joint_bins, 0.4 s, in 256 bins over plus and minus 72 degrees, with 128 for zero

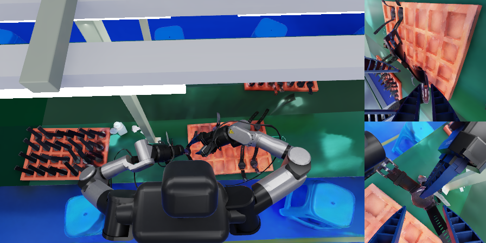R joints -57 -76 63 -114 60 -48 -18, 289 -75 222, -14 70 -70, 68 58 44, 56. L joints -29 48 -43 -132 -126 -58 11, 278 -28 191, 17 -69 -70, -13 69 -71, 14. Camera 28 -13 1344, 35 0 -94, -2 -100 -1

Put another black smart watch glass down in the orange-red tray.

127 138 134 130 138 134 135 141 128 128 128 128 128 128 128 0
